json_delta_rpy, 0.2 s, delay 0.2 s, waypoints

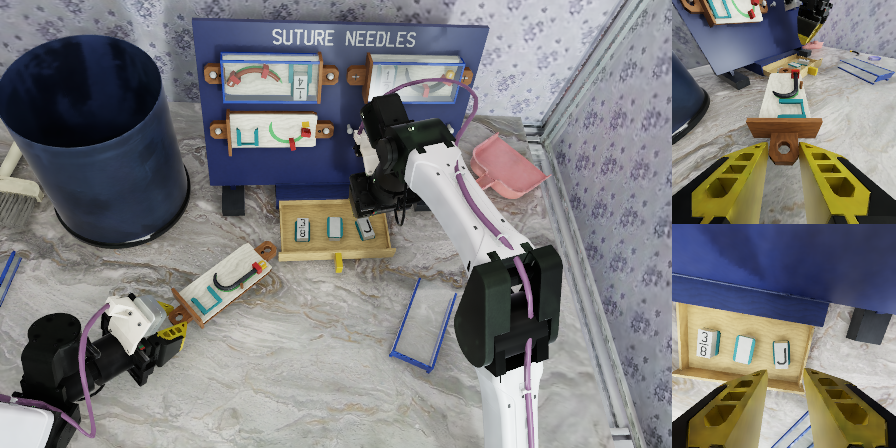R 485 -165 87, 23 4 -97, 24 -97 2, 34. L 291 152 58, 63 -69 -35, -73 -68 1, 28. Camera -1 2 841, 51 -11 -85, -4 -99 11

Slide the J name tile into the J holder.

{"right": {"position": {"x": -3.4, "y": 2.5, "z": -2.0}, "rotation": {"roll": 0.5, "pitch": 0.9, "yaw": 0.2}}, "left": {"position": {"x": 0.0, "y": 0.0, "z": -0.5}, "rotation": {"roll": 0.1, "pitch": 0.1, "yaw": 0.0}, "grip": 0.15}}
